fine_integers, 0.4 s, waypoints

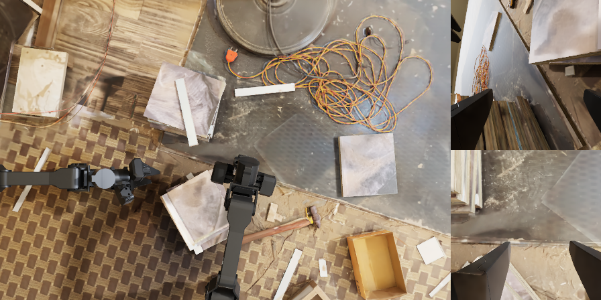R 368 -112 207, 37 19 -91, 41 -91 -3, 52. L 166 103 154, 56 -67 -49, -56 13 -82, 81. Camera 320 -73 1537, 4 3 -100, 63 -78 0
36762,-11236,20717,-29004,-6142,-6162,5226,16614,10271,15430,-12829,22280,-14930,8116

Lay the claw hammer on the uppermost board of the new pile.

36832,-22773,15156,-30684,-547,-3242,5698,18820,12081,17158,-13630,20765,-15145,8204
